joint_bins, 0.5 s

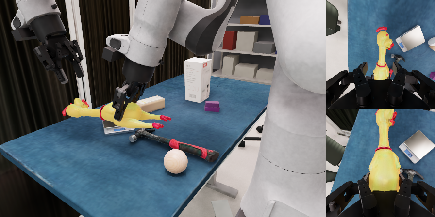R joints 20 28 36 -115 -54 144 33, 403 265 143, 35 9 -93, 27 -96 1, 57. L joints 11 22 -3 -97 -3 97 -54, 552 314 228, -36 -12 -92, 30 -95 1, 58. Camera -26 668 390, 55 -74 -38, -80 -60 0

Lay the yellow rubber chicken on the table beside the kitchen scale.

128 128 128 128 127 128 129 51 128 128 128 128 128 128 128 174
